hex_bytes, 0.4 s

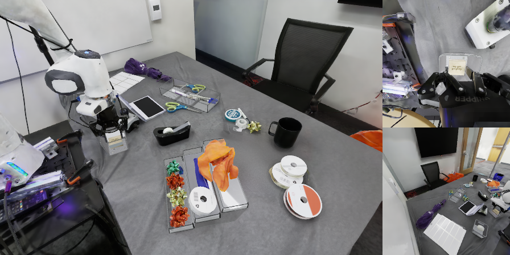R -349 547 568, -7 100 -4, 91 8 40, 58. Camera 603, -3 67 75, 100 5 0

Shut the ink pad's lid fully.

8098087FF8008008003CE
